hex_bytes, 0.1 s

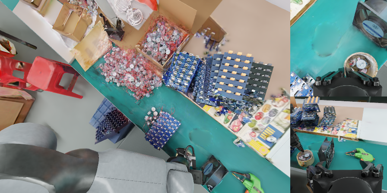R 160 508 -486, 32 59 74, 91 2 -40, 89. L 51 670 -214, 20 98 0, 3 0 -100, 6. Camera 719, -21 97 9, 98 21 0

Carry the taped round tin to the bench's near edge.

8008008008008008000007FB805813800800800FFF
